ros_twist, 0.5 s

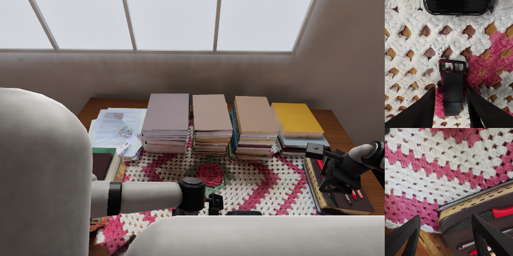R 342 -338 151, 9 15 -98, 87 -50 0, 57. L 304 80 16, 1 8 -100, -100 3 -1, 35. Base. Camera 61 61 672, 69 0 -72, 0 -100 0

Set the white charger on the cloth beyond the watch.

right_twist: {linear: {x: 0.000, y: 0.000, z: 0.000}, angular: {x: 0.00, y: 0.00, z: 0.00}}
right_gripper: {position: 0.059}
left_twist: {linear: {x: -0.005, y: -0.010, z: 0.129}, angular: {x: 0.00, y: 0.01, z: 0.00}}
left_gripper: {position: 0.036}
cmd_vel: {linear: {x: 0.000, y: 0.000}, angular: {z: 0.000}}
